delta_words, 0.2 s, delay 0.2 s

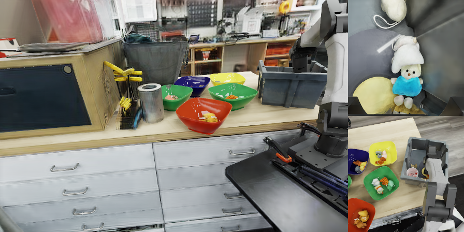R 615 349 793, 39 91 16, 82 -26 -51, 45. Camera 386, -3 48 88, 100 6 0

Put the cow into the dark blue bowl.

R right 1 down 3 away 2 tipleft 1 open 1
